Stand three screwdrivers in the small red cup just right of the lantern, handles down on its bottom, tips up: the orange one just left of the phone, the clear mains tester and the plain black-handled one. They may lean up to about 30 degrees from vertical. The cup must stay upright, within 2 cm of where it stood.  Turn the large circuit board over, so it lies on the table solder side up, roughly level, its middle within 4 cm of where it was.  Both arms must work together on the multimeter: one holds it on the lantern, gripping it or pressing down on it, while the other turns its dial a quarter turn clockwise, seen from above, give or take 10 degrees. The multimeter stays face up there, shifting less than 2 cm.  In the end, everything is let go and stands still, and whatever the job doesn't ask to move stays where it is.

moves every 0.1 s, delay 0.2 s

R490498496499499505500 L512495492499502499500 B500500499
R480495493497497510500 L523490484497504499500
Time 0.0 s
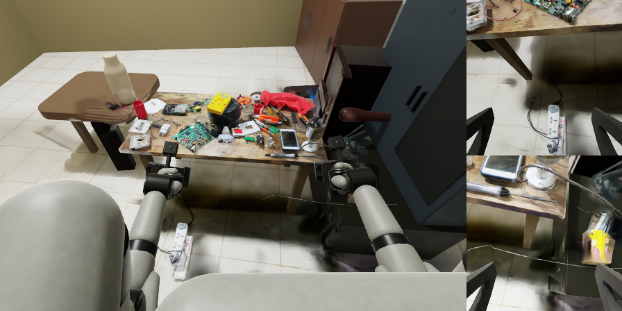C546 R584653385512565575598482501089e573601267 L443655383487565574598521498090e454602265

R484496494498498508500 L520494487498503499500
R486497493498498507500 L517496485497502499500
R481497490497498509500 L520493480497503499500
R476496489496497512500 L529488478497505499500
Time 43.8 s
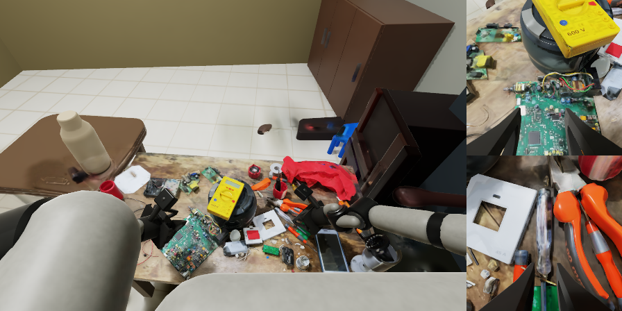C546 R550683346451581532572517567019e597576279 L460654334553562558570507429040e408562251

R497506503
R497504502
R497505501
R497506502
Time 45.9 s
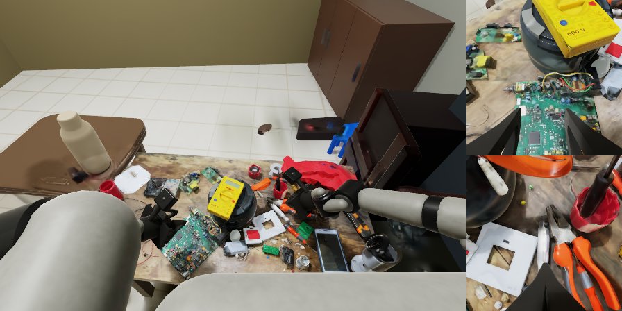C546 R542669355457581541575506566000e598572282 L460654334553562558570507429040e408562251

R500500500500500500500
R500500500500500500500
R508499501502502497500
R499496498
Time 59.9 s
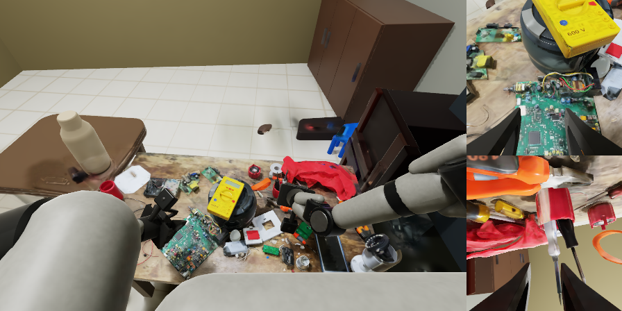C546 R545663363503565576403483518027e582559296 L460654334553562558570507429040e408562251

R514507474494506509500
R511507469493506513500
R508507473494505511500
R513509473493506510500
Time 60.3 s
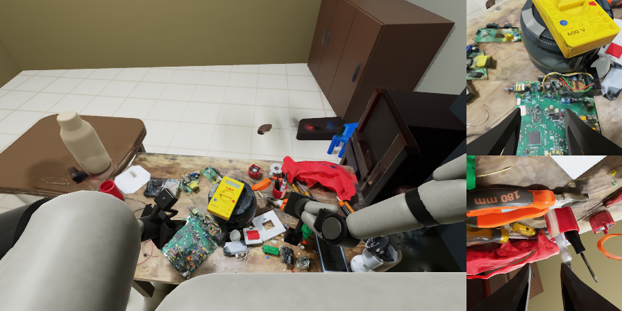C546 R548664353496571570408470525027e589558292 L460654334553562558570507429040e408562251

R510508469492506512500
R507507472494505510500
R511510470493505510500
R509508468492506513500
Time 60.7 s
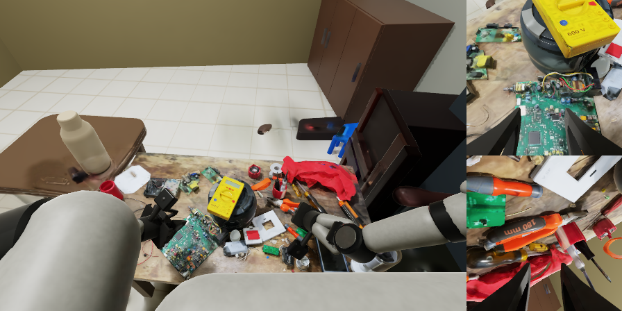C546 R550667342489576564416459535027e596558287 L460654334553562558570507429040e408562251

R509507473494505510500
R510508474494505508500
R507506477494504509500
R504504482496503508500
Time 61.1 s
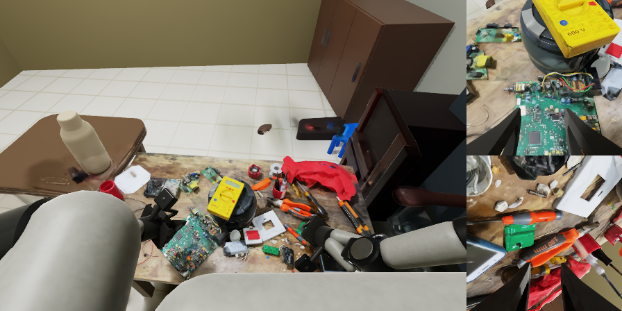C546 R554670331482579558424451543027e601559281 L460654334553562558570507429040e408562251

R505503491494515511500
R501501498492526518500
R499500499489535525500
R501503493487540528500
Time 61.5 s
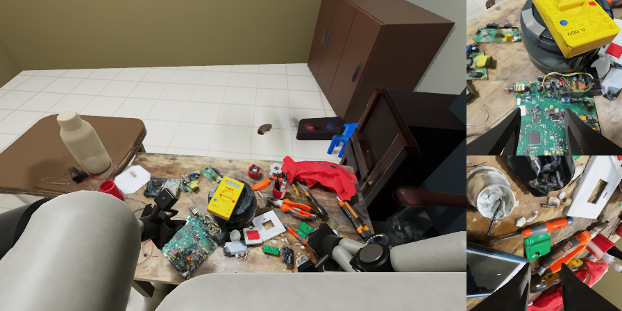C546 R555671326478580556440444557027e605560277 L460654334553562558570507429040e408562251

R504504491486542529500e514520471
R502505491486542529500e512522470
R502505490486542529500
R501507488485541529500
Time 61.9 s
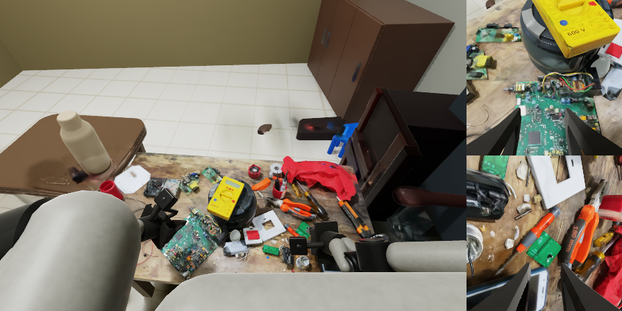C546 R554670328477580556506444582027e608566269 L460654334553562558570507429040e408562251

R500505491487536526500
R502502497490532521500e503517478
R500508499494518511500e499519482
R497515497497505503500
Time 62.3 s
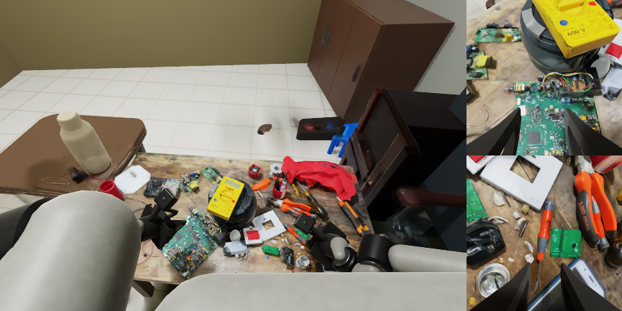C546 R554670326476580554566473570027e610572261 L460654334553562558570507429040e408562251

R497518496
R498509500
R499505504e496512491
R501507504e496514489
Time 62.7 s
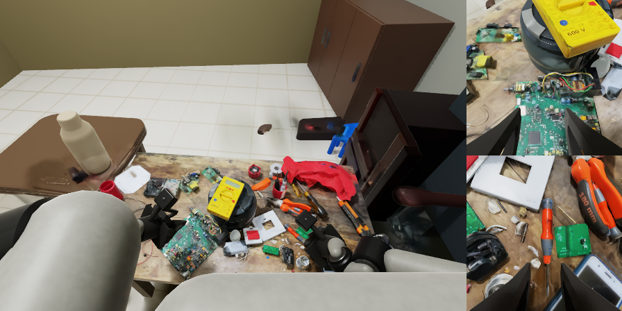C546 R553674327476581554575479563027e609578257 L460654334553562558570507429040e408562251

R498509499
R494511496
R498509500
R500507501e495511491
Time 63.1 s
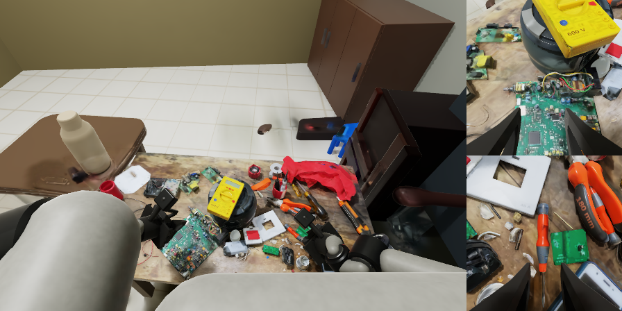C546 R553676329477580555575479563027e607582255 L460654334553562558570507429040e408562251

R501504501e497509491
R499503497
R497503495
R498502496
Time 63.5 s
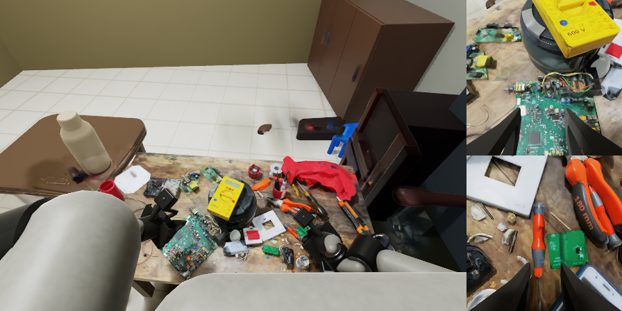C546 R554678330477580555575478563027e606585254 L460654334553562558570507429040e408562251

R499502497
R499502497
R499501497
hold
hold
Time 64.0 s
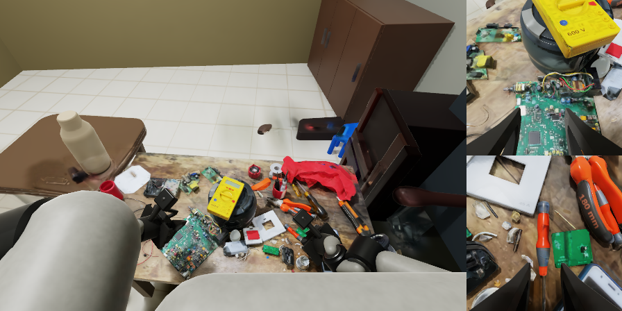C546 R553678330477581554575479563027e606585253 L460654334553562558570507429040e408562251

hold
hold
R499507503
R498512506
R498512507
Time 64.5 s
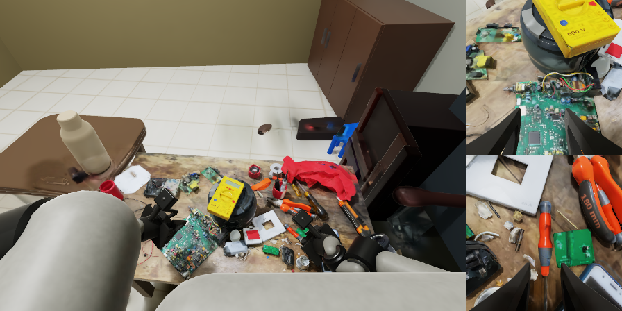C546 R553678329477581554575479563027e606585253 L460654334553562558570507429040e408562251

R498508508e491513494
R499505509e491513492
R498506504
R496507501
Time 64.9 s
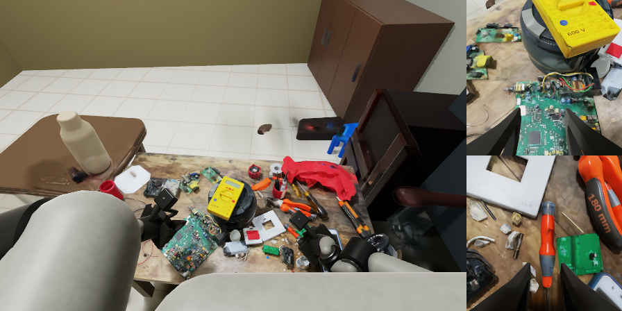C546 R552683332477581554574479564027e602590253 L460654334553562558570507429040e408562251

R500505503
R500504504
R499504506e493509494
R500502506501500501473e494508494
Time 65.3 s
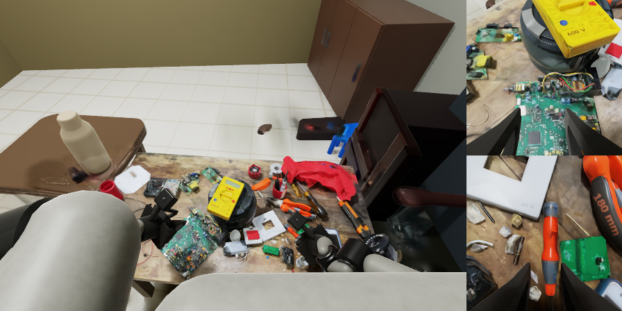C546 R551686332477581553574480564027e600592252 L460654334553562558570507429040e408562251

R500501501500500501473
R498500499500500501485
R499500499500500500486
R499500500500500500486
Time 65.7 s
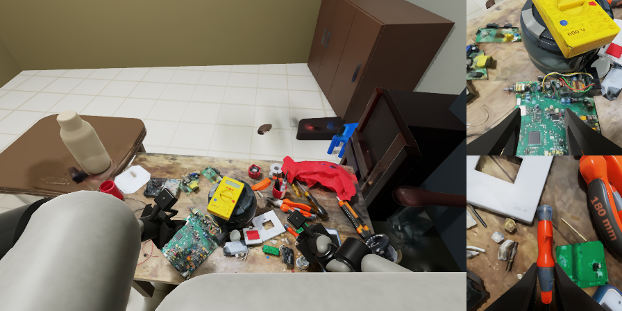C546 R551686334477581554574479563015e598594251 L460654334553562558570507429040e408562251

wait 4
R498487503
R495474506
R489461516502500498490
R489456524504499495490e500498507
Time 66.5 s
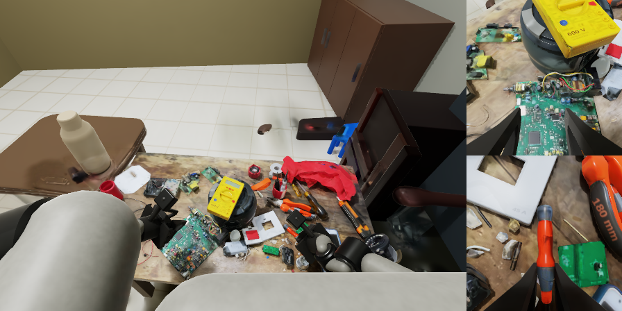C546 R551686333477581553574479564015e599594251 L460654334553562558570507429040e408562251

R490460529508498491490e494503507
R492469528510497487490
R493477521509497485490
R492475522510497486490
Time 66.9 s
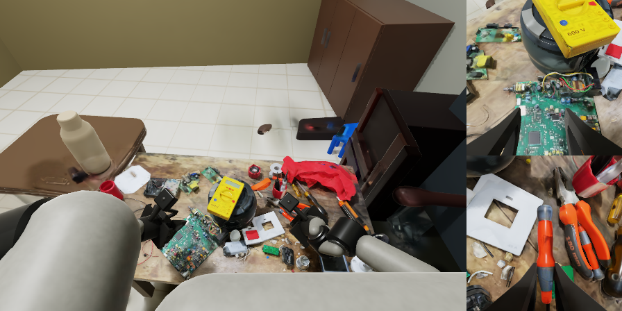C546 R546670340482580557570469565015e599593253 L460654334553562558570507429040e408562251

R495472528511497486490e486508509
R495473527511497485490e484509509
R493474524510497486490
R490477519509497486490
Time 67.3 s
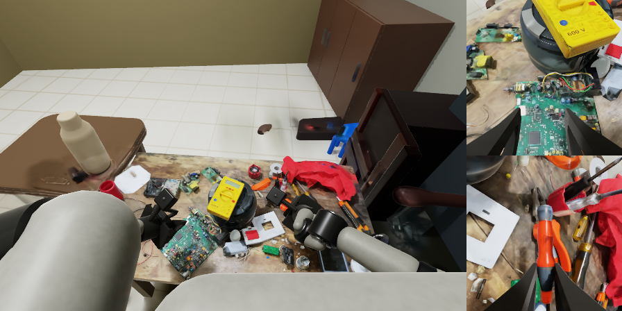C546 R544662348496574567557447562015e594595258 L460654334553562558570507429040e408562251

R496473526511497485490e487501516
R495471528511497485490e487501516
R494478521508498488490
R493482516506498490490
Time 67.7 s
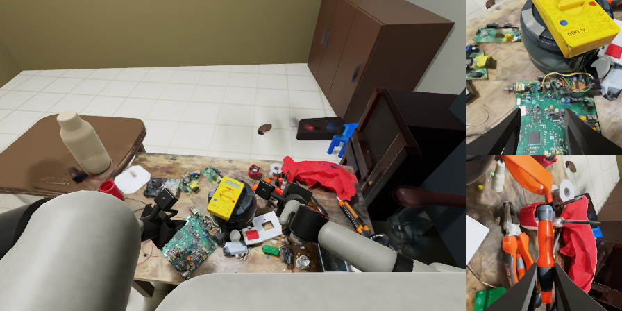C546 R541653355507565576541429557015e590596263 L460654334553562558570507429040e408562251

R499486512503491483490
R501491509500484477490e509472529
R505493508498478468490e510459537
R510492510498476463490
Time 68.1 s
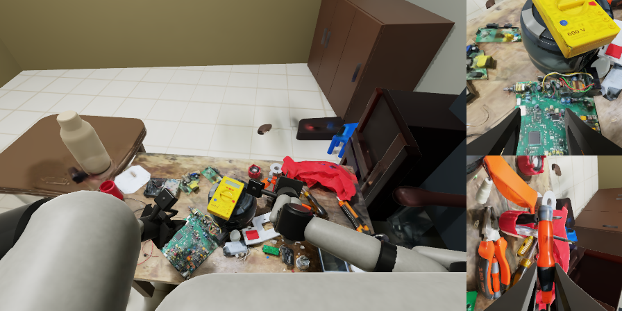C546 R536649358511560579520420557015e587592271 L460654334553562558570507429040e408562251

R507489511498474462490
R507485516499474462490
R502483516499473462490
R498484516499473463490
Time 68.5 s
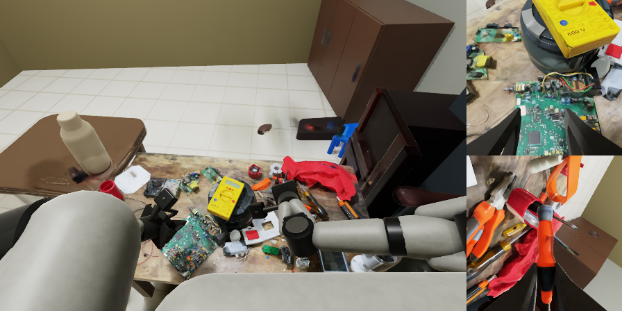C546 R539652356512561579459431560015e588574286 L460654334553562558570507429040e408562251

R496486515498473463490
R496487513498473463490
R495487512498475468490
R495489511499479473490
